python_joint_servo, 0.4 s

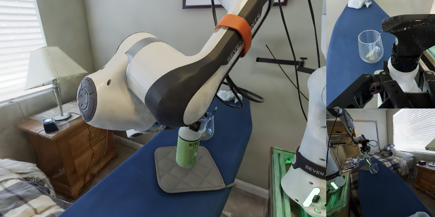R joints 14 15 30 -119 -35 73 -16, 354 122 173, -23 -86 -46, -96 28 -6, 38. Camera 200 592 437, 43 -80 -42, -88 -47 -1
arm.servo_j([0.240, 0.267, 0.515, -2.072, -0.615, 1.277, -0.272])
arm.gripper.move(0.038)

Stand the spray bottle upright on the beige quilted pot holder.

arm.servo_j([0.241, 0.313, 0.509, -2.070, -0.629, 1.296, -0.243])
arm.gripper.move(0.000)
